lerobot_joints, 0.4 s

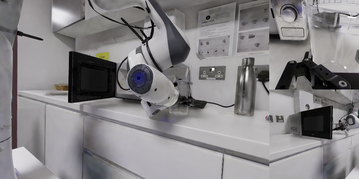R joints -8 9 -27 -141 132 126 26, 559 -262 44, 97 3 -26, 3 -100 1, 82. Camera -36 -454 120, 80 59 -4, 59 -80 4
{"j1.pos": -8.4, "j2.pos": 8.7, "j3.pos": -27.4, "j4.pos": -141.0, "j5.pos": 132.0, "j6.pos": 125.8, "j7.pos": 26.3, "grip.pos": 93}

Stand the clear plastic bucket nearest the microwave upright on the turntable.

{"j1.pos": -5.8, "j2.pos": -1.1, "j3.pos": -26.1, "j4.pos": -145.0, "j5.pos": 128.5, "j6.pos": 131.6, "j7.pos": 28.0, "grip.pos": 47}
